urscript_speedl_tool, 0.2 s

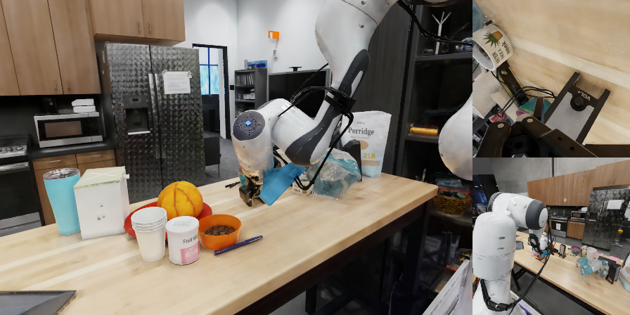R 75 312 794, 16 70 70, -75 55 -38, 89. Camera 398, -1 25 97, 100 3 0

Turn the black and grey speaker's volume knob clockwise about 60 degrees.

speedl(in_tool([-0.005, 0.011, 0.012, 0.02, 0.00, 0.00]), a=5)
rq_move(0)
